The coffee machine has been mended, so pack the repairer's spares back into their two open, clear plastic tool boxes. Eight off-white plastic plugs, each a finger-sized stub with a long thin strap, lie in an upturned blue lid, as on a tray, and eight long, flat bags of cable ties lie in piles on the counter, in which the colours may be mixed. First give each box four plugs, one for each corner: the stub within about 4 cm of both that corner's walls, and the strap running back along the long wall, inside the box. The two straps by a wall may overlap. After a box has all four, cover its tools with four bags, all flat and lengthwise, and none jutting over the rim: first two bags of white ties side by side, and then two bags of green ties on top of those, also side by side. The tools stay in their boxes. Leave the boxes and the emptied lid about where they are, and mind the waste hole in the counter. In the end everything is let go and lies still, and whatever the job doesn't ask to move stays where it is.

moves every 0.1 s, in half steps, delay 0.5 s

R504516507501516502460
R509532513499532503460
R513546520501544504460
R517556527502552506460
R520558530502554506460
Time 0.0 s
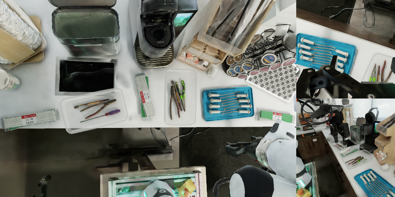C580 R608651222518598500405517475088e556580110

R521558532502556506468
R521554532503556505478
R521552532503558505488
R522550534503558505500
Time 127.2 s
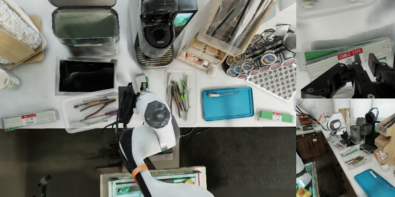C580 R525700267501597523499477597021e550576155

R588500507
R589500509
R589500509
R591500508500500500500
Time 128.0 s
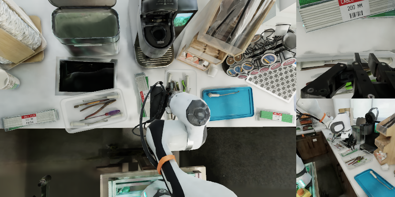C580 R553700267500598522499478598021e554575154

R593502518497500499500
R594506520
R597508520494500499500
R597510520493500500500
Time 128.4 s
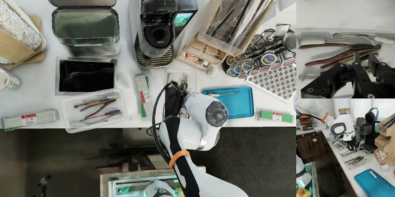C580 R566700267500597522499478597021e556575154

R597512520493500500500
R598512522493498500500
R598512522493498500500
R598512522493498500500
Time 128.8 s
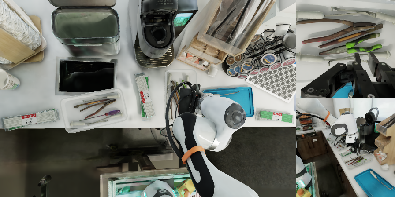C580 R580699267500597524499476597021e558575154

R600516521493500500500
R600520521494500499500
R572520520494500499500
R565524520493500500500
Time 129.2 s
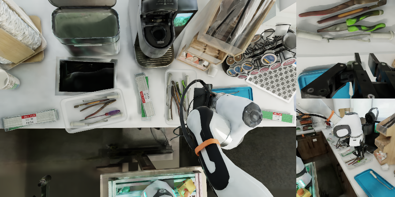C580 R593699267500597523499477597021e560576158

R557526518493498500500
R557528518493498500500
R549524516494500499500
R541526516
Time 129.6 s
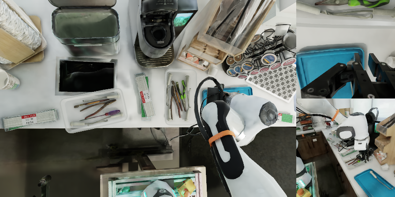C580 R608700268500597523499477597021e563578163

R534526516
R531526515
R533526514
R533524514
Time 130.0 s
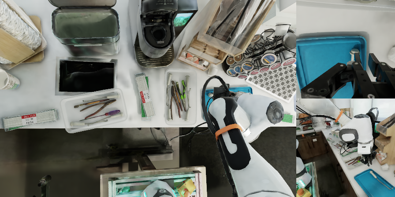C580 R614702269500598522499478598021e564579166

R531524515
R531522515
R530522516
R525518517
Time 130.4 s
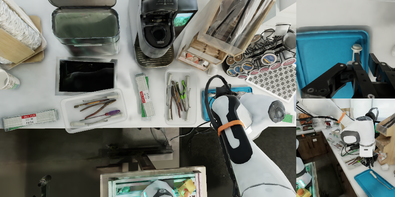C580 R617704269500598521499479598021e565580169

R521514517
R518512517
R517510515
R515510512
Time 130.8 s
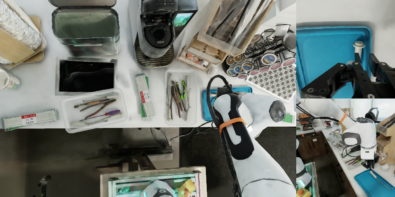C580 R620706269499598521499479598021e566581171

R510508508
R505504504
hold
R497498499
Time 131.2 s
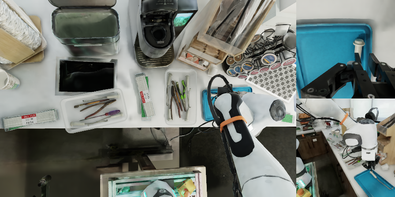C580 R621708270500598521499479598021e567582173

R496496498
R493496497
R493496497
R493496497
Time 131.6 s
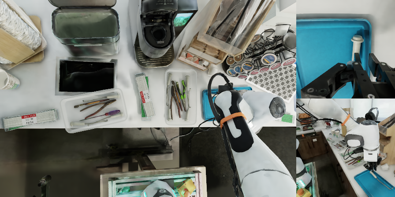C580 R623709271501598520499480598021e567583175

R495498496
R497498495
R497498495
R497496495
R498496497
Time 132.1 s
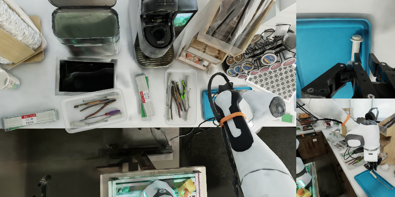C580 R623709271501598520499480598021e567584175

R498496497
R498498497
hold
hold
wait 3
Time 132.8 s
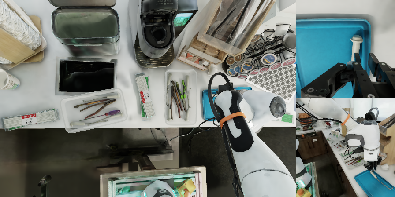C580 R623709271500598520499480598021e567583175

hold
hold
hold
R501516502
R501530502
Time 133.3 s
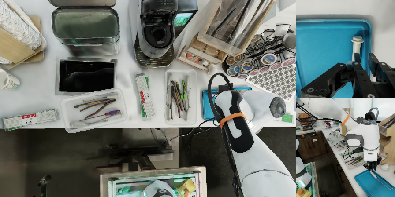C580 R623709271500598520499480598021e567583175

R502540503
R504536507
R507538510
R509538513
R509536513501498497500
R509534513
R509534513
R508534516
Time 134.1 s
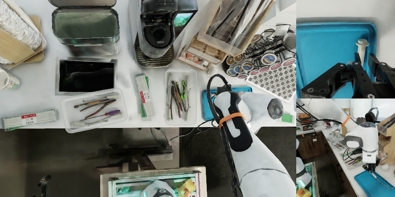C580 R622712269499598519499481598021e567584176

R509532518
R510526515
R511520517
R512518514
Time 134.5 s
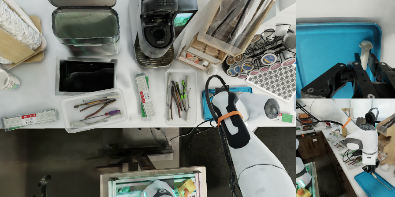C580 R622715269499598518499482598021e568585178

R512518514
R512518514
R510518512
R510518508500500500479
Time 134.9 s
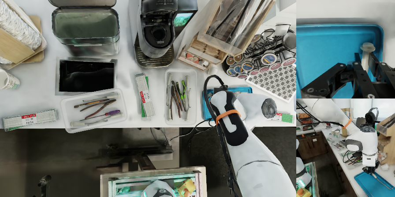C580 R621717269499598518499482598021e568585179

R509516503500500500479
R508514497497500499483
R507514493497500499488
R507514493497500499488
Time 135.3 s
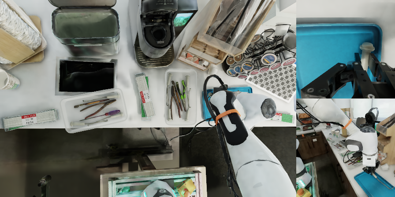C580 R622717270500598520498480598021e568586179

R507514493497500499488
R507514493
R507514493
R507514493
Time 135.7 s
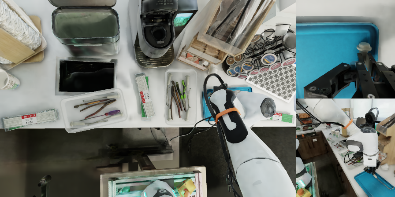C580 R622717271500598521498479598012e568586180

R507514493
R506494494
R505476492
R487438492
R469400489497498499490
R427384483
R392380477499498503490
R376410467
R375442458499498503490
R387468454
R393482457
R395486463500500500490
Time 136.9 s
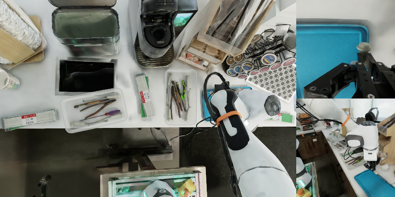C580 R618708273501598521496479598012e566583175

R398486468
R397486470
R397484470502500499490
R402484471
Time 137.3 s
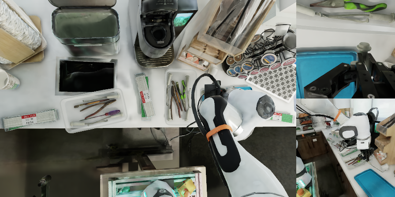C580 R602700271499598521494479598012e562578164

R402484471504500499490
R402484471
R404486470
R402486471503500498490
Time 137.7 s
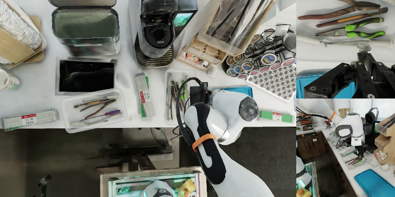C580 R587701269498598520492479598012e560577160

R402486471
R404486474
R404486474504500499490
R404486474
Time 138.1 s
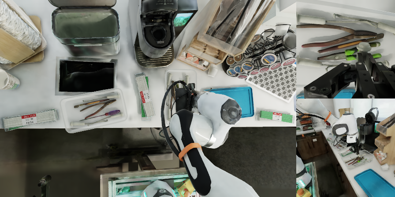C580 R572700267498598521491479597012e557576156

R409486474
R409486474503500498490
R409486474
R410488475
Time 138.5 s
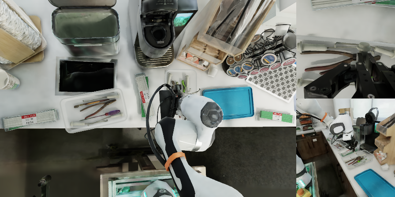C580 R557700266497598522489478597012e555575153

R410488475503500498490
R408488476
R411488477
R409488478504500499490
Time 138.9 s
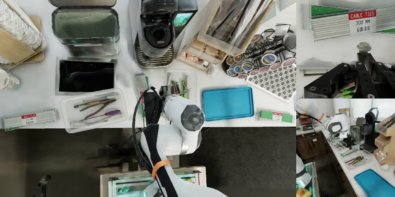C580 R543700264497597522488477597012e553575151

R410490480
R413490483
R412492486503502498490
R407492489503500498490
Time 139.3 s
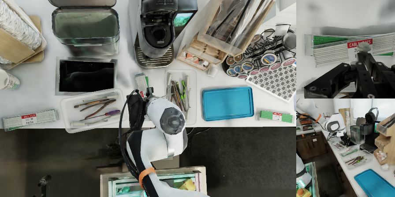C580 R526700261496597523486477596012e551575150

R407494493
R406496495
R406496495502502499490
R407496496502500499490
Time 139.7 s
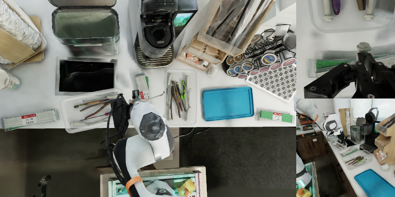C580 R513699258496597524484476596012e549575150

R406496495
R406496495
R407498493501502497490
R407498493
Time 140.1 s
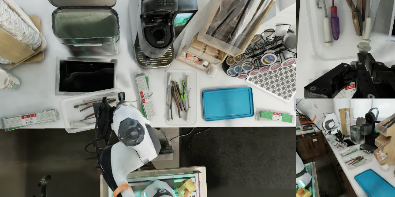C580 R498699256495597525483475595012e546575152

R407498493501502497490
R409496495501500497490
R409498495
R407498493
